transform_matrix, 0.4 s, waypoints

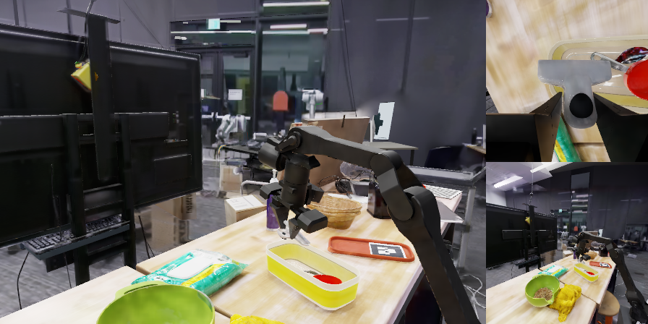R 398 -178 122, 17 -20 -97, -84 48 -24, 29. Camera 156 565 432, 44 -88 -18, -90 -44 1
matrix: -0.511 -0.843 0.169 0.398 -0.855 0.479 -0.197 -0.178 0.085 -0.245 -0.966 0.122; gripper: 0.029

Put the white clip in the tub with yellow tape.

matrix: -0.504 -0.859 0.093 0.398 -0.859 0.487 -0.160 -0.176 0.092 -0.160 -0.983 0.098; gripper: 0.000
